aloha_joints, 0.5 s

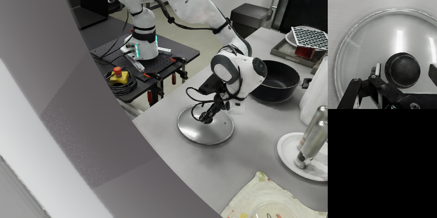R joints -40 51 30 -94 -34 109 1, 522 -175 49, -47 -4 -88, -9 100 0, 73. Camera 891 -884 783, -49 57 -67, 76 65 0
[-0.703, 0.885, 0.521, -1.645, -0.596, 1.903, 0.012, 0.87]

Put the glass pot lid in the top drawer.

[-0.703, 0.886, 0.520, -1.639, -0.597, 1.903, 0.013, 0.81]
